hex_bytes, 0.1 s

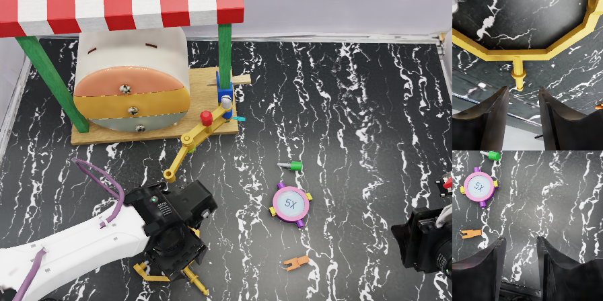R 293 617 173, -15 57 81, 98 0 18, 36. L -74 794 146, 1 100 2, 72 -2 69, 33. Camera 853, 0 90 44, 100 0 0

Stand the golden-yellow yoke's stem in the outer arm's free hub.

8008008008008008009A07FB7FE82A805809800A28
